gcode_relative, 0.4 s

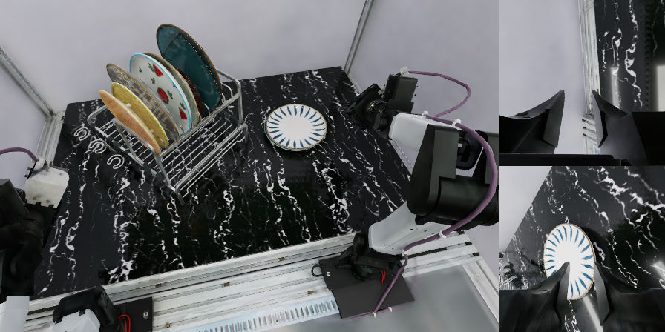R 405 -405 139, 85 -8 -51, -43 -66 -61, 28. L 186 412 200, 72 43 -54, -7 -74 -67, 36. Camera -120 2 716, 56 -11 -82, -20 -98 0

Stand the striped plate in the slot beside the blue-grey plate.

T1 G91 G1 X5.5 Y5.5 Z-19.4 A-0.1 B0.0 C-0.2 S28.5
T2 G91 G1 X0.0 Y0.0 Z0.0 A0.0 B0.0 C0.0 S35.6
